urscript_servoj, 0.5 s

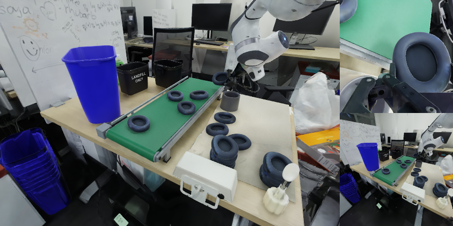R joints 9 45 -26 -94 112 164 21, 766 -228 147, 75 -8 -66, 49 -60 63, 76. Camera 180 481 465, 72 -45 -53, -53 -85 0
servoj([0.1549, 0.7849, -0.4577, -1.6426, 1.9519, 2.8591, 0.3678])
rq_move(37)

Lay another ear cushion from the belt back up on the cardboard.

servoj([0.1782, 0.7401, -0.5672, -1.7424, 2.0822, 2.7017, -0.2409])
rq_move(96)
